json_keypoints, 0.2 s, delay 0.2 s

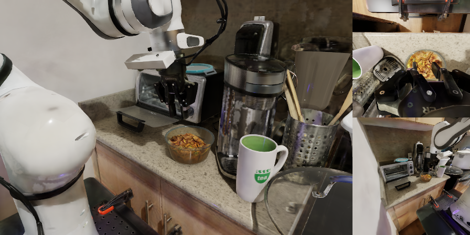R 348 5 173, 6 -14 -99, -2 99 -14, 40. Camera -77 -377 407, 68 62 -40, 68 -74 0
{"arm": {"points": [340.5, 20.9, 291.2, 349.0, -25.0, 176.7, 347.5, 34.1, 168.5]}}

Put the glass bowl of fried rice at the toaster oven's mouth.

{"arm": {"points": [365.9, 106.2, 251.4, 399.9, 46.8, 148.3, 411.0, 104.7, 136.2]}}
